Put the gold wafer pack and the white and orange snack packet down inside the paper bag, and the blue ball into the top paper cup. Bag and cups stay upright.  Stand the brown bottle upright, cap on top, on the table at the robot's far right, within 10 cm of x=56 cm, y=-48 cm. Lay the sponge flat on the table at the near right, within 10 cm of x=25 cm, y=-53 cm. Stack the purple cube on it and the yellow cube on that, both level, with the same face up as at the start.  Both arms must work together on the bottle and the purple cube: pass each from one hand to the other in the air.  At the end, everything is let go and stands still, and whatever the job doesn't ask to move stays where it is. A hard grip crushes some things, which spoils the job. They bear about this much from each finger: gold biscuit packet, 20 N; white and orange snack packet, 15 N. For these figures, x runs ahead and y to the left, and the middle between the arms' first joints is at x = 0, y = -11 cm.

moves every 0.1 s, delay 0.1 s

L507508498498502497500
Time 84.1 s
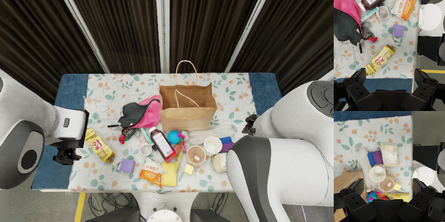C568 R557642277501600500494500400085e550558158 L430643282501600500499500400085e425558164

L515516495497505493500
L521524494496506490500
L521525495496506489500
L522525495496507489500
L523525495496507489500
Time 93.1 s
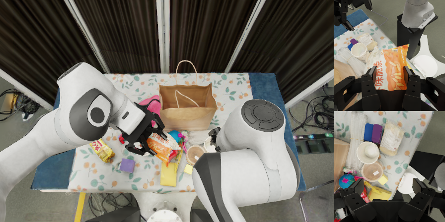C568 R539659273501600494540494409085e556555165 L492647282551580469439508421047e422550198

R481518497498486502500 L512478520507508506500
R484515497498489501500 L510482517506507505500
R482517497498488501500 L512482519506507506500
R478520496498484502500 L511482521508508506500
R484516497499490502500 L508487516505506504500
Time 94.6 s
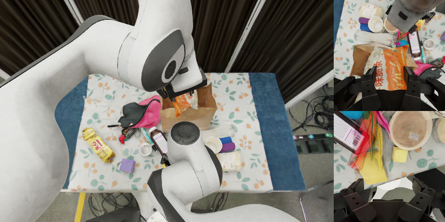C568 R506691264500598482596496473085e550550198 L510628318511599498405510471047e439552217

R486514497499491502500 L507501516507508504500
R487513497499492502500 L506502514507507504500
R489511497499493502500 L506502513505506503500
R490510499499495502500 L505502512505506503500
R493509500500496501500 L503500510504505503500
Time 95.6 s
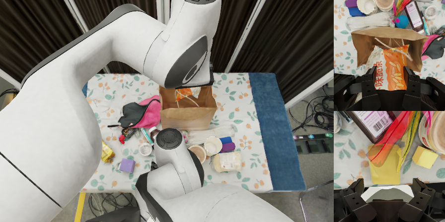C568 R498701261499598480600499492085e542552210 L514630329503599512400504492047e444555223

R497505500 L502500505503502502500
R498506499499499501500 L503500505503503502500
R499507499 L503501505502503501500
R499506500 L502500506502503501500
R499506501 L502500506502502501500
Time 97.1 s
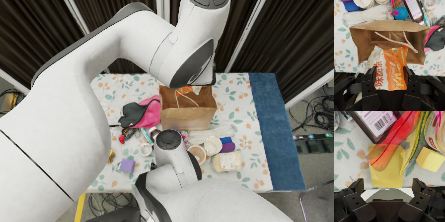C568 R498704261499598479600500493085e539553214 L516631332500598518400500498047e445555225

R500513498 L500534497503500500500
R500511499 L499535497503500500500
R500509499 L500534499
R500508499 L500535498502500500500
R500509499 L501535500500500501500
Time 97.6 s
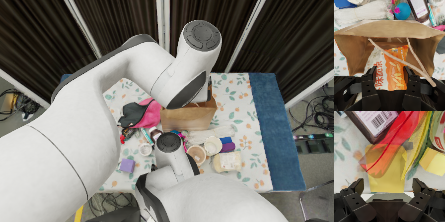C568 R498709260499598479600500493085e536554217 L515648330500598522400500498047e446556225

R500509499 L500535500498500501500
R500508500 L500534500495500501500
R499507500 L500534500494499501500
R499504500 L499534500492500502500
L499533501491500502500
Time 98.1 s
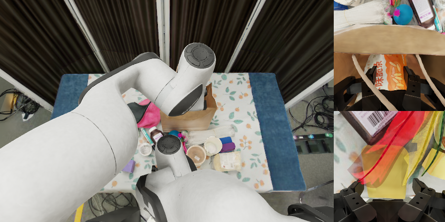C568 R498713260499598479600500493085e534556221 L514666330497599515400497497047e450559232

L498529501491499503500
L497525501493500503500
L498520500494500503500
L497518500495500502500
L497515501497500502500
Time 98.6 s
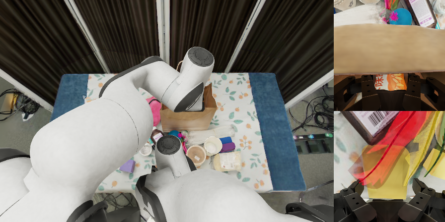C568 R497714260499598479600500493085e533556221 L512681330490600502400490497047e455566241

L498513500498500501500
L499511499
L499510501
L499510501499500501500
L498510501
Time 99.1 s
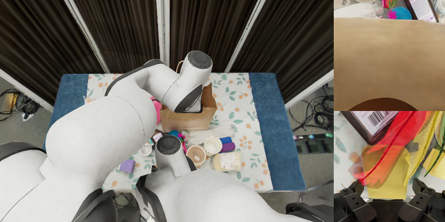C568 R498714260499598479600500493085e534556221 L511686329489599500401489498047e457568243

L499509501
L499507501
L499505501
L498506500
L498508501
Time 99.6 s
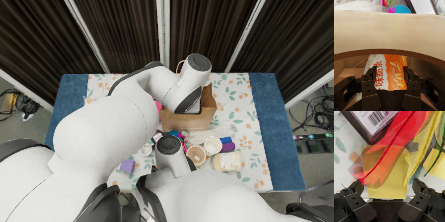C568 R498714260499598479600500493085e534556221 L511690329488599500401488498047e458570245

L499507501
L500504501
hold
hold
hold
R500499500500500499460 L500500500500500500529
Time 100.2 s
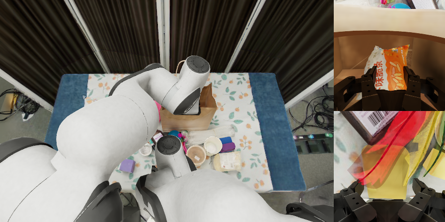C568 R498714260499598479600500493085e534556221 L510692330488599500401488498047e458570245

R500499500500500499460 L500500500500500500529
R500499500500500500460 L500500500500500500525
R500500500500500500463 L500500500500500500517
R500500500500500500472 L500500500500500500508
R501501500500500500479
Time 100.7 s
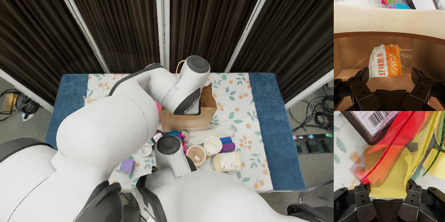C568 R498713260499598479600500493056e534556220 L510692330488599500401488498075e458570245

R500501500500500500479
R500491500500500500479 L502488500
R500481500 L505476500
R500464500 L508458500504500497500
R501456499 L510450499507500494500
R507453499500503499490 L506447498507500493500
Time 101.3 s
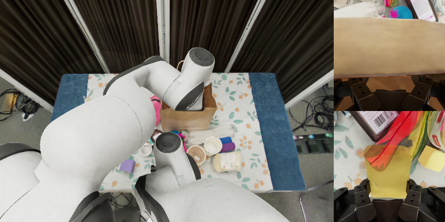C568 R497704260498598479600500494056e539553212 L513679331491600504400491498075e455566241

R514455500501506498490 L504447499504500494500
R519470501501507497490 L503456502501499495500
R519485501501507497490 L502464501498498497500
R519495501500507497490 L502469501498498497500
R512496502501504498490 L502479500
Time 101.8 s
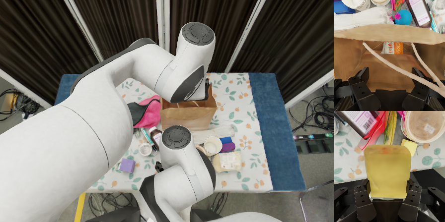C568 R504688260500598480598496482056e551550195 L515655331500600509400500495075e448559231

R517494502501507498490 L495479492499498494500
R524496501501511497490 L490479485498495490500
R521498501501507497490 L490482488499496492500
R520497501502507497490 L486491483500500492500
R522497501502511496490 L487500478500501489500
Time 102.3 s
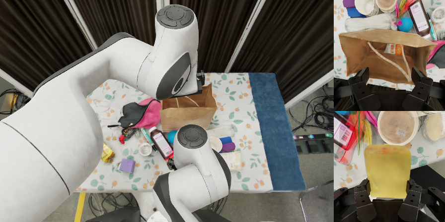C568 R514686261502598482595493468056e554550189 L511644327510599508401511489075e441554223

R533497502502513496490 L478500472501501487500
R533496502502512497490 L474495471502502488500
R530496502502512496490 L480499472501502488500
R530496502502513496490 L480504474501501488500
R531497502502513497490 L476507476499498489500
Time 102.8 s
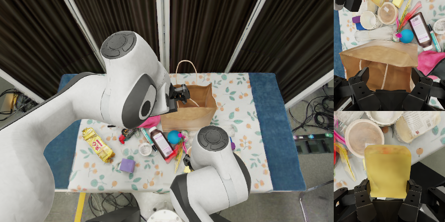C568 R529685261504599484584488447056e556551182 L501643314530595509405531492075e431550206

R531498502503512497490 L476507476498496490500
R531499501503512497490 L477510478497494491500
R531500502503513498490 L477513480496493491500
R531501503503513499490 L477515480494492492500
R532502503503513499490 L477515482493491493500
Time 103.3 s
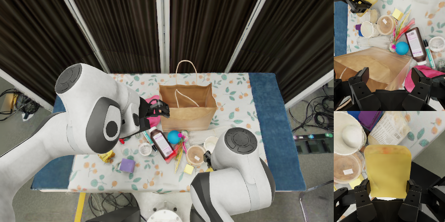C568 R546685262505599488566488426056e555552176 L487650301545589507414546477075e422550194

R530503502502512499490 L477517483492490494500
R530503502502512500490 L478518482492489494500
R530505503503513501490 L477519483491489494500
R531507503503513501490 L478519484490489495500
R530509503502512502490 L478520486489488495500
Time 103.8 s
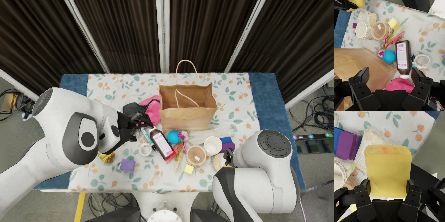C568 R560686263502600490548491413056e554552176 L476658293552585503424548455075e419551189

R529509504502512503490 L479521487489487496500
R529510504502512504490 L479522487489487497500
R528511504502511504490 L479522488488488497500
R527513504502511505490 L479522489487488497500
R527514504502511505490 L478523489487487497500
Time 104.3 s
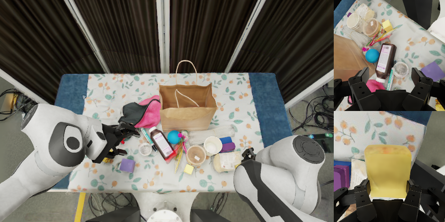C568 R576692264493600495525497403056e556550186 L462671286557582497443537427075e419551192

R526514504502510505490 L479524489488487498500
R524514504501509505490 L480523488488488498500
R520514504501508505490 L481522489488489498500
R517514504501507504490 L482521491488489498500
R513512504501506503490 L485519492490490499500
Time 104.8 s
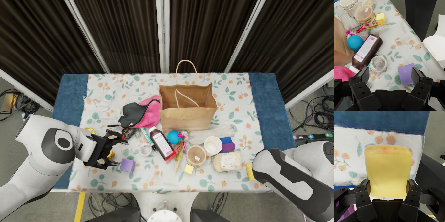C568 R587699265484599498509499400056e561550199 L452682280560580492460521411075e420550199

R511511503500505503490 L487517493492492499500
R510510504500503502490 L490514495493493499500
R509510503501503502490 L490513495493494499500
R505509503 L493511497495495499500
R504509502501501501490 L495509498496496499500
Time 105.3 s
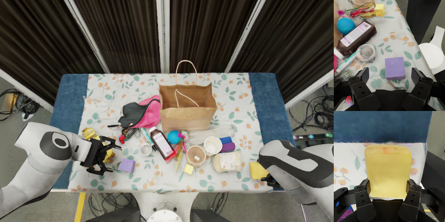C568 R592705266480598500501500400056e563552211 L446691276562578489474506404075e421550209

R503508502 L496508497497497499500
R503508502500501500490 L496508498497497499500
R502508502 L497508499497497499500
R501508502 L498509499497497500500
R501507502 L498508499
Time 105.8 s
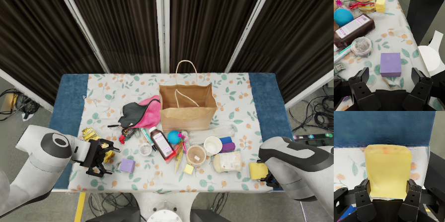C568 R593710266479598500500500400056e563553217 L444695274562577487479500402075e422551214

R501506502 L500507500
R500506502 L502507500
R500507502 L503508500
R501506502 L503507501
R501503502 L502503502
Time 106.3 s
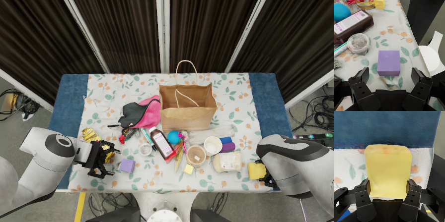C568 R593713266480598500500500400056e563555222 L444698274562577487480500402075e423552218

R501500502 L501501502
hold
hold
hold
hold
hold
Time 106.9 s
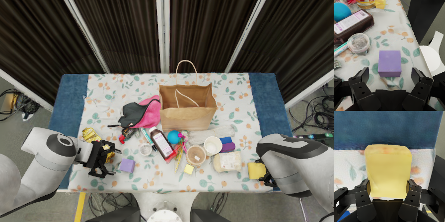C568 R593713266480598500500500400056e563555223 L444699274563577487480500402075e424552219

hold
hold
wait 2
R500500500500500500529 L502505499499499500500
R500500500500500500529 L503509499
R500500500500500500529 L504511499
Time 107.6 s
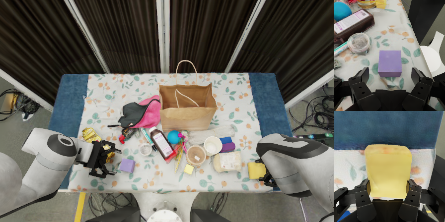C568 R593713266480598500500500400064e563555223 L445701273563577487481499402075e424552221

R500500500500500500521 L504509501
R500500500500500500512 L504507501
L504508500
L503505500
L503504501
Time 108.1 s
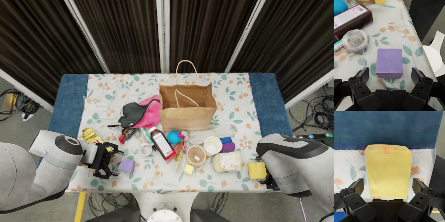C568 R593713266480598500500500400085e563555223 L447705273563577487481499402075e426554226

L502504500
L502505500
L503506500
L504505501
L503504500
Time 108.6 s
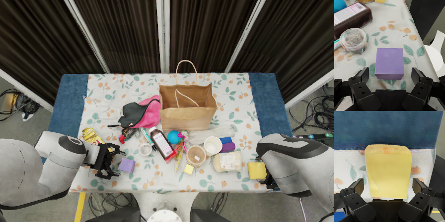C568 R593713266480598500500500400085e563555223 L448707273563577487481499402075e428555228

L501502500
hold
hold
hold
L500499501500500499460
L500499501500500499460
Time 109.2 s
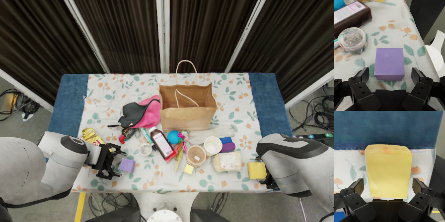C568 R593713266480598500500500400085e563555223 L448708273563577487481500402071e428555230

L501499500500500499460
L500500499500500500463
L500500499500500500471
L500500500500500500480
L500500500500500500480
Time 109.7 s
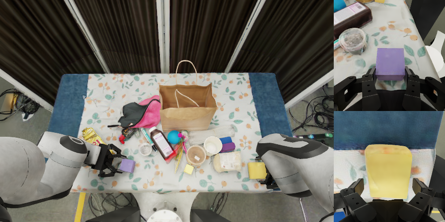C568 R593713266480598500500500400085e563555222 L448708273563577487481500402045e428555229

R500489500500500501489 L500488500500500500480
R500478500500500501489 L500477500
R490464502500500503492 L500457500
R480460503499500505500 L500448498
R475469504498500506500 L508454499498498500490
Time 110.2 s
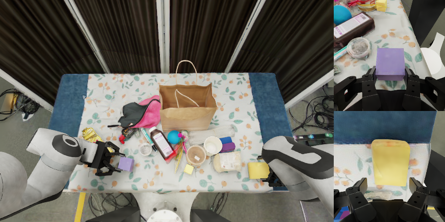C568 R589701268475597500500501400074e563552209 L449693274563577488481500402045e424551215

R479480505498500506500 L516466499496496500490
R484491504499500505500 L518481499496498501490
R480489507499501506500 L523490502495497501490
R474486508499501508500 L529494503493494500490
R469484509499500509500 L536500504493494500490
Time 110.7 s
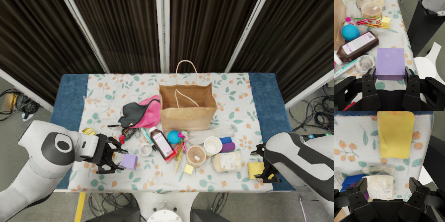C568 R580693270466594499500499400074e562550199 L457683274564576487488493401045e421550200

R471486509499500508500 L536502505493494501490
R472486508499500507500 L534501506494494501490
R472484508499499507500 L535499506495494501490
R472481508499499507500 L534496506496494501490
R473481507499500507500 L534494505497495500490
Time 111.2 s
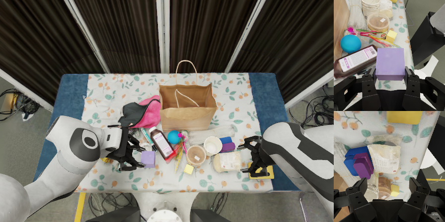C568 R565685275453588498501498400074e561550194 L476682276565575485499482402045e425550204

R473479507500499507500 L532491506499496500490
R472478506500499507500 L530489505501496501490
R481484505499499504500 L519493503
R482484504499499504500 L517490502502498500490
R479480504499499505500 L517488503502498500490
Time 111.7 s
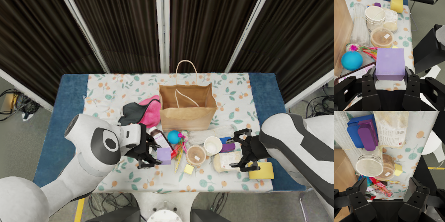C568 R552675278444583496503498400074e561550189 L490678278565575489505481402045e427550203

R478478505500499505500 L521487503
R479477505500499503500 L521486502503498501490
R479477504499498504500 L519486504505498500490
R477475504500498504500 L520483503505498500490
R474470506500498505500 L526478503506499501490
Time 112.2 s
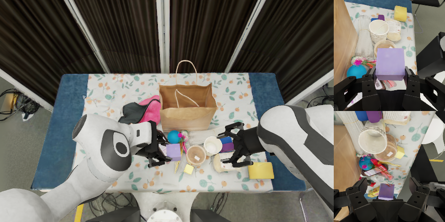C568 R541664281438578495506499400074e561551185 L500671280565576495507487401045e427550199

R470468505500498506500 L530472507509499501490
R472477505500498505500 L528474505508499501490
R478491503 L519482502505499501490
R484506499 L506494502
R486509499499500501500 L502496501
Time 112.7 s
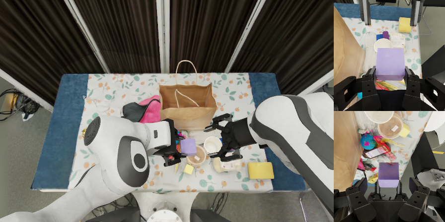C568 R528654283433574494509500400074e561551182 L512660283563577505509499400045e426550195

R490509499
R492509500
R493508500
R493507499
R494507499
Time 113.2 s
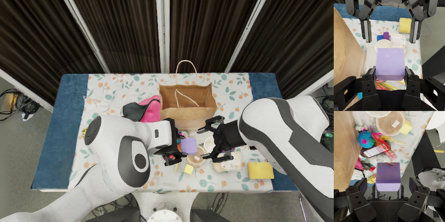C568 R524657283432573494509500400074e561551184 L512660283563577505509499400045e426550194

R494507499
R494507499
R494507500
R496505500
R496505500
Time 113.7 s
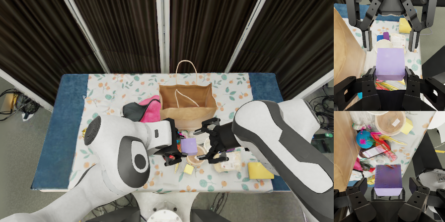C568 R521660283432573494509500400074e560550186 L512660282563577505509499400045e426550194

R496505499
R496505499
R497503499
hold
hold
